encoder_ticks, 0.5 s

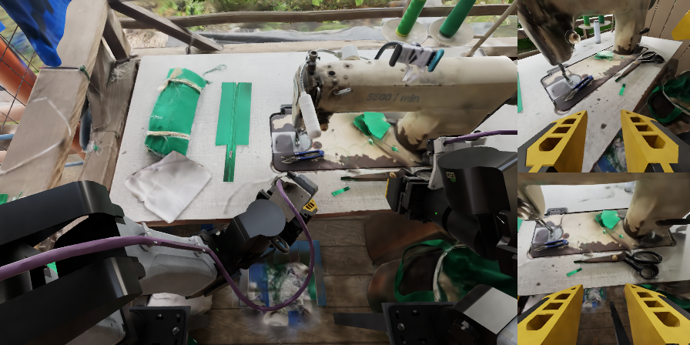R joints 31 45 31 -37 23 25, 227 -229 129, 69 -3 -72, -4 -100 0, 49. L joints -60 100 23 54 -16 -5, 235 -34 70, 67 -65 -36, -70 -72 -1, 39. Camera 28 53 566, 47 -1 -88, -1 -100 0
2397,2554,2400,1623,2304,2333,49,1362,3182,2314,2666,1872,1989,39

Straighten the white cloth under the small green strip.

2397,2554,2400,1623,2304,2333,50,1367,3326,2507,2594,1966,2028,39
